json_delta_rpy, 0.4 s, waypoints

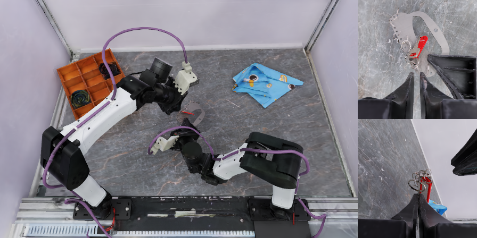R 286 16 127, 92 37 -10, 25 -39 89, 2. L 310 38 191, 33 -56 -76, -86 -51 0, 7. Camera -164 2 955, 49 4 -87, 1 -100 -4

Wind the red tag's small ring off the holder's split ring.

{"right": {"position": {"x": -0.2, "y": -0.5, "z": -2.2}, "rotation": {"roll": -0.6, "pitch": 0.3, "yaw": 0.0}, "grip": 0.00}, "left": {"position": {"x": 0.2, "y": -0.1, "z": 0.1}}}
